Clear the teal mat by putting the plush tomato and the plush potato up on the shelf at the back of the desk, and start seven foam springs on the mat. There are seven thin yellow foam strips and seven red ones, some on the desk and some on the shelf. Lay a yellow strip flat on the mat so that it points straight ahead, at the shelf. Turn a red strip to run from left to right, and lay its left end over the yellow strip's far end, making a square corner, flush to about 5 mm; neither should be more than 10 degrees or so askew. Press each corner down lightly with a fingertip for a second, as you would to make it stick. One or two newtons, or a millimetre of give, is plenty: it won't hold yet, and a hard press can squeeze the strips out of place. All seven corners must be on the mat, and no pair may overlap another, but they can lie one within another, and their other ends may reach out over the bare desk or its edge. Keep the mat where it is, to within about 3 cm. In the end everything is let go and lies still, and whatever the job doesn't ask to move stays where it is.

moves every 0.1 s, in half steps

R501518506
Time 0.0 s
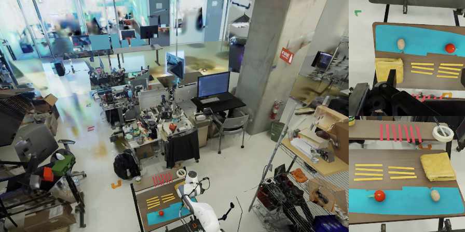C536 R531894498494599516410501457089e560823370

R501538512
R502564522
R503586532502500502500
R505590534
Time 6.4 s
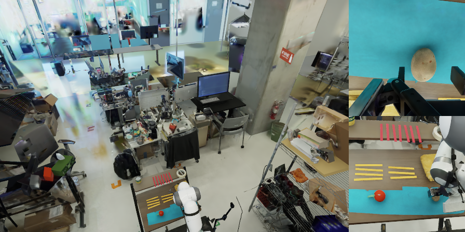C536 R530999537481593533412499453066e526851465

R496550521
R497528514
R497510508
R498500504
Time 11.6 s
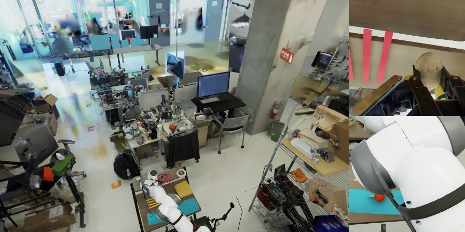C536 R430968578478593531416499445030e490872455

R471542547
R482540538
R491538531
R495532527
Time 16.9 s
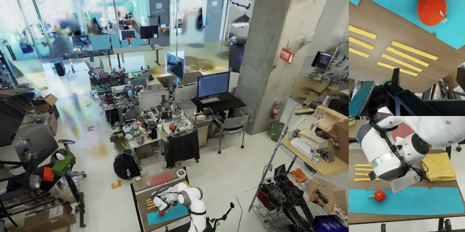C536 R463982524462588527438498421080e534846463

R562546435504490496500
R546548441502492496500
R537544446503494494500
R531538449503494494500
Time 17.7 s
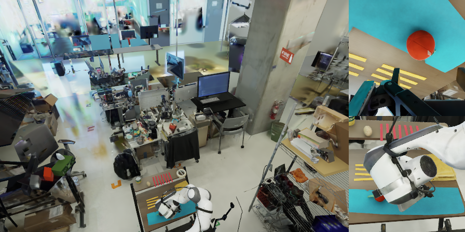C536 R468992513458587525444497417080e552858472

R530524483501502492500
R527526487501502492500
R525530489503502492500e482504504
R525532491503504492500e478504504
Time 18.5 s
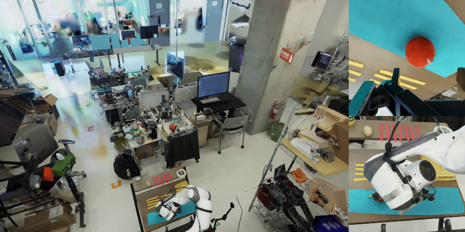C536 R468996513458587525444497417080e551860473

R527508489503502492500
R527510487503502492500
R523508488501502492500
R515504492501502494500
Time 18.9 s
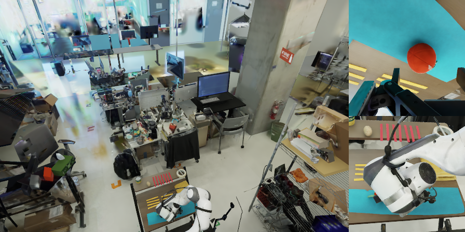C536 R470997512460588526443499418080e551860473

R508500497
R504494502
R504494502
R504494502
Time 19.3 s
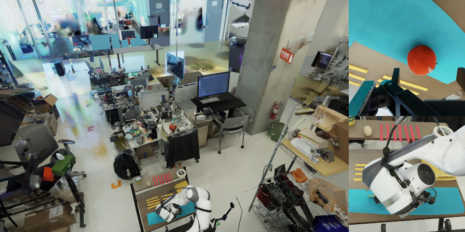C536 R471997511461588527443500418080e550860473

R504496500
hold
hold
hold
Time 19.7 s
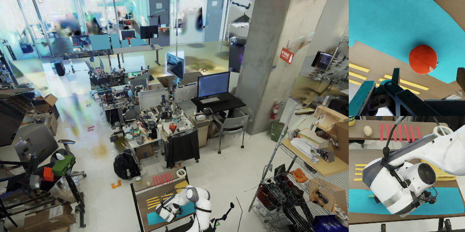C536 R472997511462588527443501418080e549860473

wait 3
R492516505
R487530509
R476554517
R460574526
R455580529e457574533
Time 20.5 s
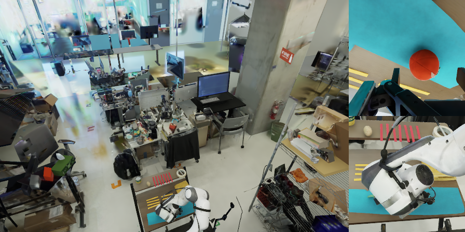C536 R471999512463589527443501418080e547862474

R455580529e457574531
R466562522
R476544517
R481526514
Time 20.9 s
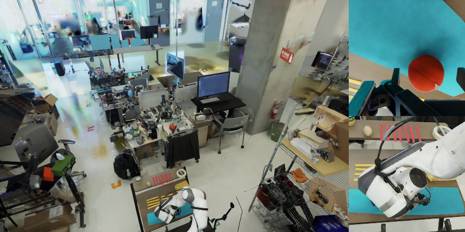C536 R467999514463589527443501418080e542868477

R487518511
R489518509498500504460
R488518505498500504460
R490518505498500502460e490512505
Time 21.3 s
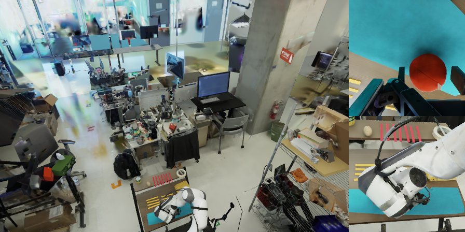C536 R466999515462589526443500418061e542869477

R494514503500500502460e490506501
R496508500500500500460
R498502498500500500460
R498480498500500500460
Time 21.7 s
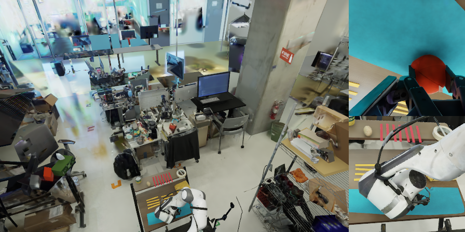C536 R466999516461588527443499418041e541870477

R498460498500498500460
R489426509500500498460
R478392518
R457370535500506498490
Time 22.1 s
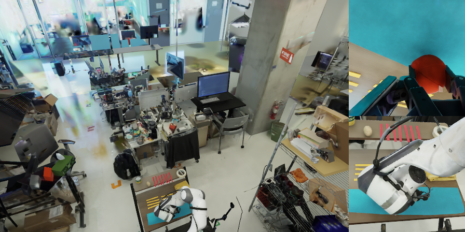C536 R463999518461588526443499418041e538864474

R441358548500510498490
R426366562500514498490
R419378571500516498490
R423398568502516498490
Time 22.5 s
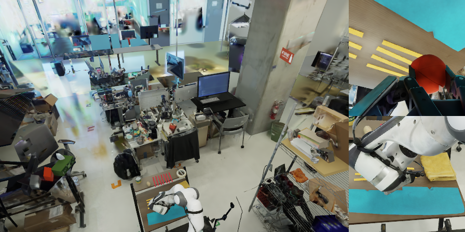C536 R452988528463588528438499421041e523850463

R428414564502516498490
R437432557500516500490
R466460538500512500490e445490455
R470470539498512500490
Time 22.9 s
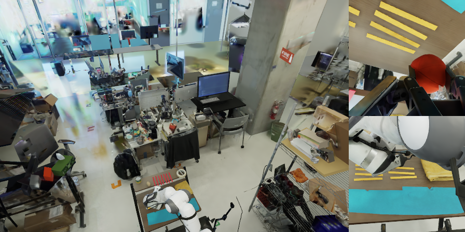C536 R440977536464588532434500425041e508845451

R470474545498512498490
R462470556498512498490
R466478542498508498490
R458484542500508498490
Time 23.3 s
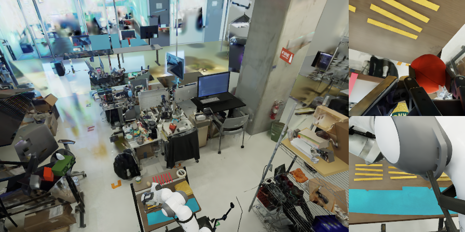C536 R434970542466588533430499429041e502846447

R457492551498508498490
R450490563500510498490
R445492572500512498490
R442496578500512498490
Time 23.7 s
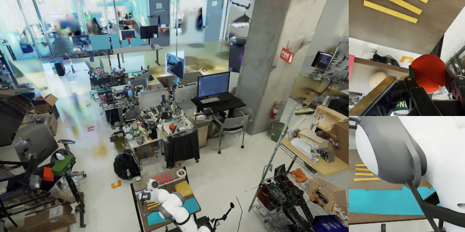C536 R426965550467588534427499432041e496850445

R440500581500512498490
R458510561500508498490
R459518567500508496490
R459524571500508496490
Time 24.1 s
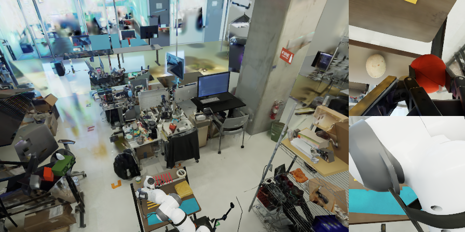C536 R418963558469588536424499435041e491857446

R452524583500510496490e474600543
R450538585500508498490
R454552583
R464560576
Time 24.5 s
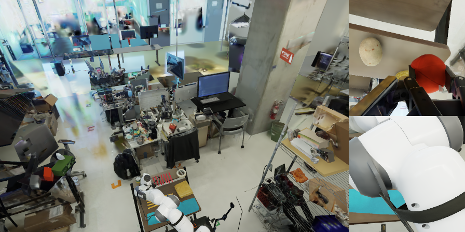C536 R411963566471588536422499438041e488867450

R475558569
R484558556
R492554543
R497550534
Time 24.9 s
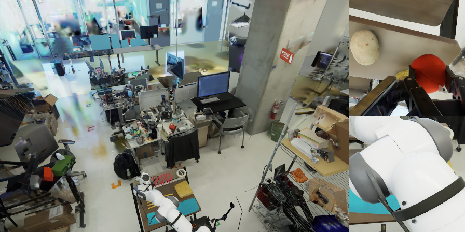C536 R406970573471588537421500438041e487880455

R503544528
R507540525
R510534521
R514534519
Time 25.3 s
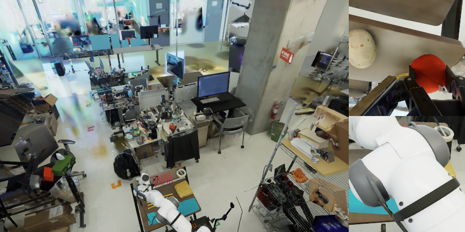C536 R405973575471588537422500438041e487886456

R516536514
R517536512
R517532512
R517526512
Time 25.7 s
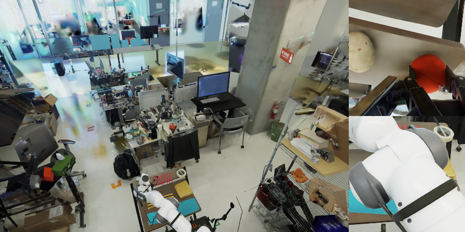C536 R405975575471588537422500438041e487888457

R517522512
R519520512
R519520512
R517518510
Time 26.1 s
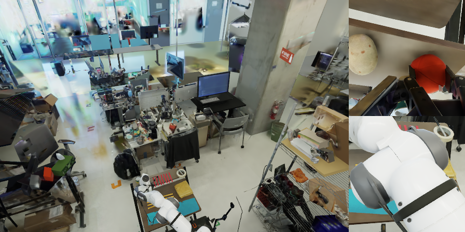C536 R406977576471588537421500438041e488889457

R511512507
R502506500
R496502496
R495500494
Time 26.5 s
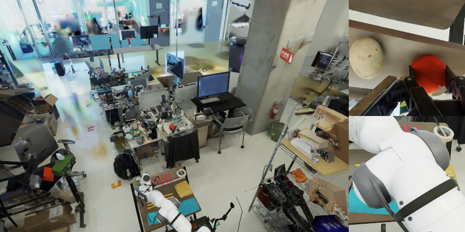C536 R407978577471588537421500439041e488890458

R495500494
hold
hold
hold
hold
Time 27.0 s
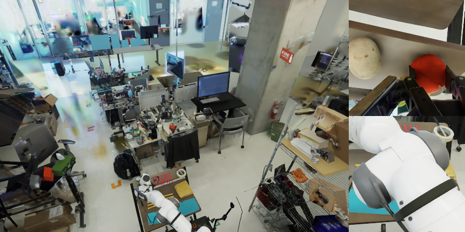C536 R407978577471588537421499439041e488890458

R502500500500500500527
R502500500500500500527
R504496498500500500527
R506494497500500500520
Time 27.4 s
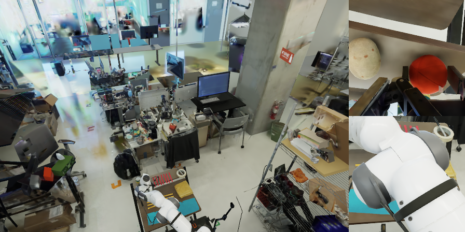C536 R407978576471588536421499439062e488890458

R511476491500500500510
R516460482
R529440469499488494500
R538424456497476490500
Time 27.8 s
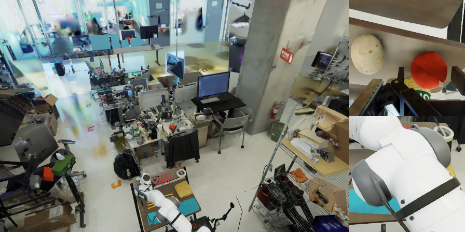C536 R408974576471589536422500437067e489886458

R550424439496464484500
R563430425492456481500
R578454416490450479460
R585472411490448477460
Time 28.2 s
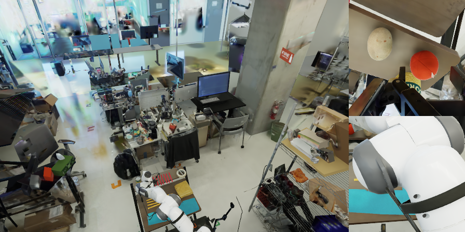C536 R413966572472591530434505425065e490873456

R590502414490448477460
R588522419490448479468
R579544430490448479478
R570556441492448481489
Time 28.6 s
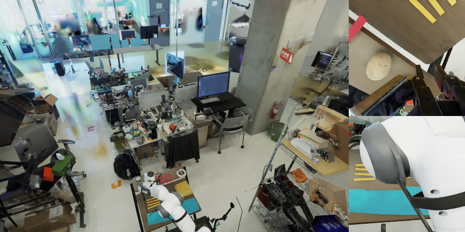C536 R424970562477596518457507410023e495864455

R562564453492448481500
R555568464494448481500
R546572475494448481500
R541578484494448481500
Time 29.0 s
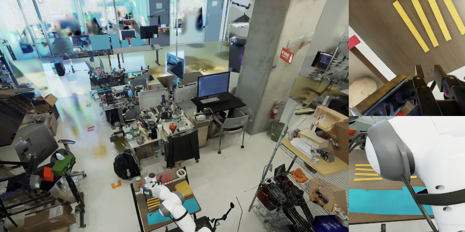C536 R432981556485598509481506402022e496866458

R533584491494448483500
R528586499496448482500
R523588506496448484500
R519584508496450484500e501578532
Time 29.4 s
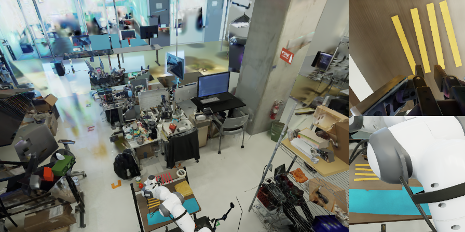C536 R438994553494600502507502400022e496872461

R511562511497462490500
R505554514497470492500
R504544516500476496500
R501540514500480496500
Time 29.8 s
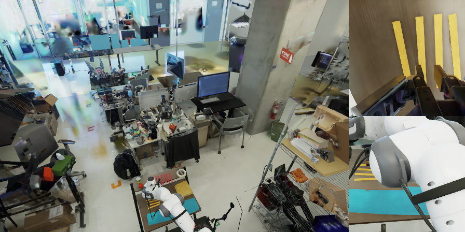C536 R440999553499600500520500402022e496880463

R501538510500482496500
R499530510500484498500
R497526510500488500500
R497522510500492502500
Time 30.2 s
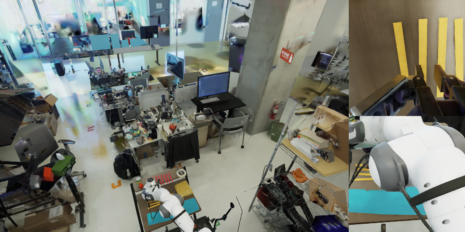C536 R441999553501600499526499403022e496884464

R497520510500494502500
R497520508
R497522508
R497516508
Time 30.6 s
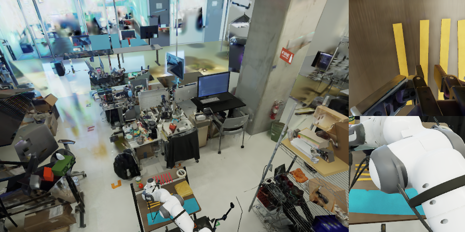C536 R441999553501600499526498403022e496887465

R497512508
R495506509
R495502509
R495500509
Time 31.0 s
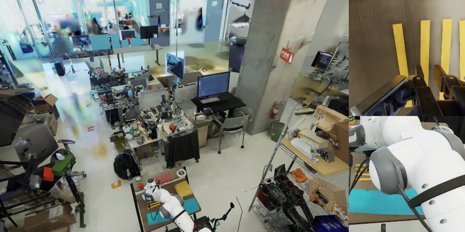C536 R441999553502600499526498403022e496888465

R495500507
R497502506
R498502504
R498502502
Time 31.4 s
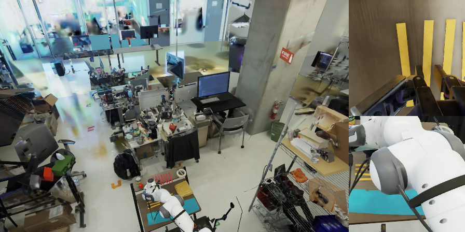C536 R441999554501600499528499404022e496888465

hold
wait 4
R496502500
R494504503
R496508500
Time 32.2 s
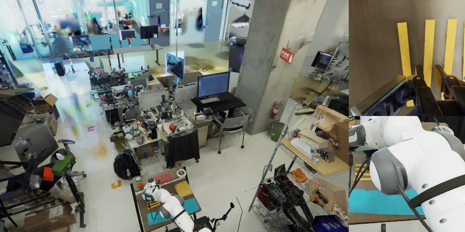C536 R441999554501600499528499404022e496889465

R498512498
R500512496
R500512496
R500510498
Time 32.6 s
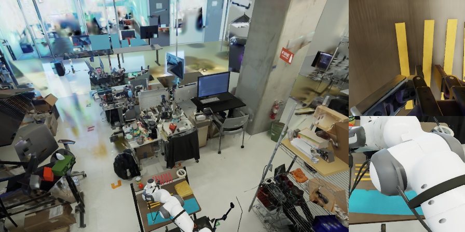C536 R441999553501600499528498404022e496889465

R498508498
R498508500
R498508500
R498508500
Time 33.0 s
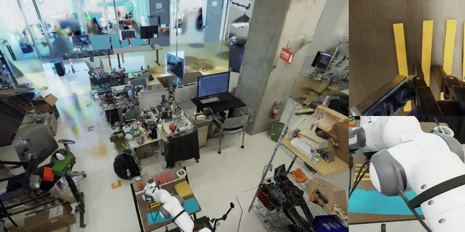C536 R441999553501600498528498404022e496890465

R498508502
R496508502
R496508502
R496508502
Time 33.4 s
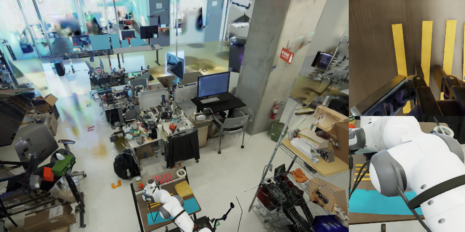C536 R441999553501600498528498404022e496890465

R496508504
R496508504
R496508504
R496508504
R496508502
R498508502
R498508502
R500508500
R500508500
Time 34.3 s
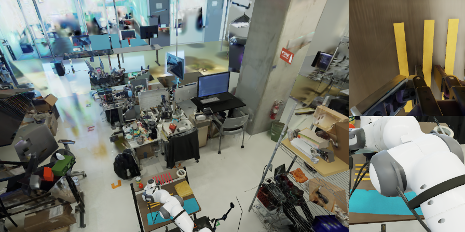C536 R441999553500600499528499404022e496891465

R500506500502500500477
R500506500502500500477
R502506498500500500480
R503504494498500498488
